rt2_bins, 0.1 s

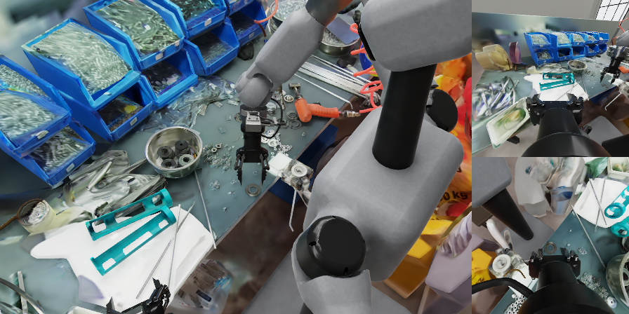R 329 -34 21, -26 33 -91, 79 62 0, 57. L 300 426 176, 74 -36 -57, -42 -91 3, 88. Camera -71 542 1016, 39 -49 -78, -78 -62 0

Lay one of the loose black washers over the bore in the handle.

0 128 128 127 127 127 128 89 128 128 128 128 128 128 0
